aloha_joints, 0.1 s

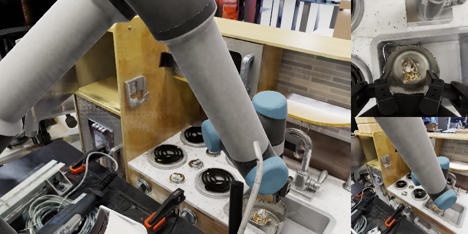R joints -210 -41 102 -160 -86 -26, 633 -193 50, 16 -2 -99, -6 -100 1, 59. Camera -23 -475 656, 63 60 -49, 69 -73 0
[-3.667, -0.715, 1.789, -2.798, -1.501, -0.461, 0.69]

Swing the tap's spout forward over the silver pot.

[-3.633, -0.819, 1.983, -3.255, -1.437, -0.248, 0.42]
